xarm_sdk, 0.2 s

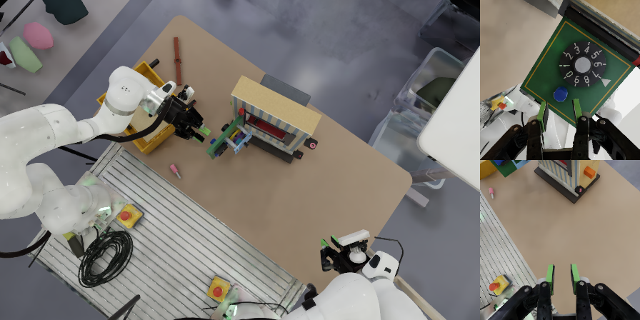R 424 -386 307, 20 48 -86, 81 -58 -14, 23. L 471 130 199, 4 -97 -25, 62 -17 76, 36. Camera 361 -111 1267, 11 8 -99, 59 -81 0
right.set_servo_cartesian([423.8, -385.7, 306.9, -171.0, -29.9, 50.0])
right.set_gripper_position(242)
left.set_servo_cartesian([470.6, 129.9, 199.4, 107.9, 36.8, 13.2])
left.set_gripper_position(380)

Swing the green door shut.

right.set_servo_cartesian([423.7, -385.9, 306.7, -171.0, -29.8, 50.0])
right.set_gripper_position(241)
left.set_servo_cartesian([468.7, 132.9, 205.5, 113.6, 29.6, 11.7])
left.set_gripper_position(0)
